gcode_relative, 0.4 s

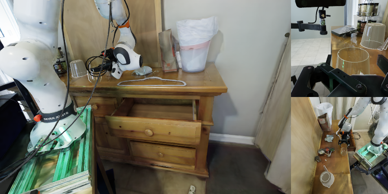R 161 424 113, -77 62 -10, 63 78 -3, 88. Camera 208 -583 347, 24 85 -46, 94 -32 -11

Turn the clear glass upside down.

G91 G1 X-15.6 Y13.5 Z-14.3 A0.0 B-0.2 C0.0 S87.6
